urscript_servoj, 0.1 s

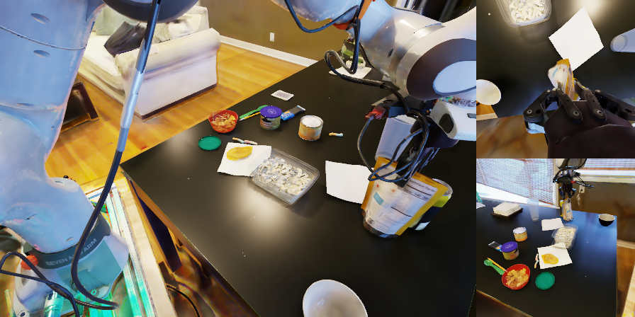R joints -19 38 -6 -84 6 123 60, 663 -284 169, 3 1 -100, 100 5 3, 39. Camera 141 -406 573, 40 64 -66, 84 -55 -2
servoj([-0.3336, 0.6634, -0.1020, -1.4677, 0.1117, 2.1476, 1.0500])
rq_move(141)

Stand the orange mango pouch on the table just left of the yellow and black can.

servoj([-0.3311, 0.6598, -0.1033, -1.4830, 0.1092, 2.1834, 1.0508])
rq_move(115)
